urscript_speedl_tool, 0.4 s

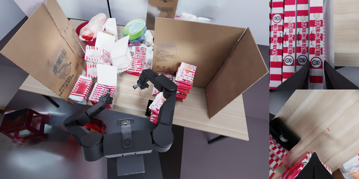R 40 1179 696, -11 99 -8, -55 1 83, 0. L -271 1245 619, 10 88 46, 97 2 -24, 26. Camera 1390, -2 86 51, 100 2 0

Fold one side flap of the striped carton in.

speedl(in_tool([0.000, 0.000, 0.000, 0.00, 0.00, 0.00]), a=5) # right
rq_move(254) # right
speedl(in_tool([0.000, 0.000, 0.000, 0.01, 0.00, 0.01]), a=5) # left
rq_move(155) # left
